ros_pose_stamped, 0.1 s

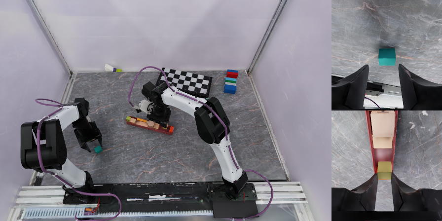R 318 -22 60, 5 10 -99, 95 -30 1, 23. L 212 309 40, -4 -3 -100, 52 -86 0, 49. Camera -189 -17 906, 57 -1 -82, -2 -100 0
right_pose: {position: {x: 0.3184, y: -0.0215, z: 0.0599}, orientation: {x: -0.806, y: -0.590, z: -0.050, w: 0.027}}
right_gripper: {position: 0.0232}
left_pose: {position: {x: 0.2121, y: 0.3093, z: 0.0403}, orientation: {x: 0.963, y: 0.268, z: -0.023, w: 0.007}}
left_gripper: {position: 0.0494}

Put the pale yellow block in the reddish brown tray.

right_pose: {position: {x: 0.3128, y: -0.0280, z: 0.0493}, orientation: {x: -0.803, y: -0.594, z: -0.038, w: 0.025}}
right_gripper: {position: 0.0128}
left_pose: {position: {x: 0.2130, y: 0.3057, z: 0.0296}, orientation: {x: 0.963, y: 0.267, z: -0.028, w: 0.010}}
left_gripper: {position: 0.0497}
